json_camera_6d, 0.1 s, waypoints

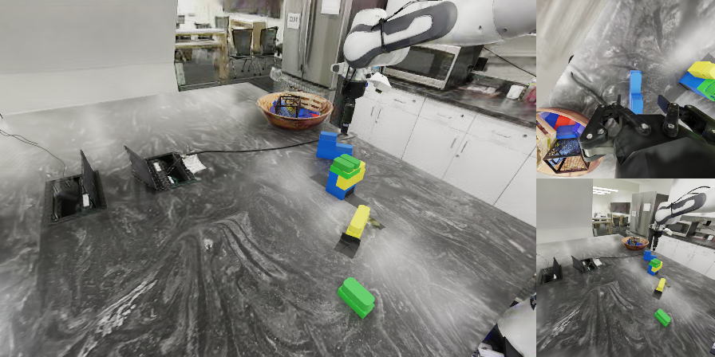R 269 -180 897, -3 82 58, -26 55 -79, 81. Camera 488, 4 -81 -58
{"arm": {"position": [0.269, -0.180, 0.897], "rotation": [0.964, 0.178, -0.197, -0.264, 0.550, -0.792], "gripper": 0.081}}

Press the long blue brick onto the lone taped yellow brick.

{"arm": {"position": [0.269, -0.155, 0.911], "rotation": [0.963, 0.183, -0.197, -0.266, 0.549, -0.793], "gripper": 0.060}}
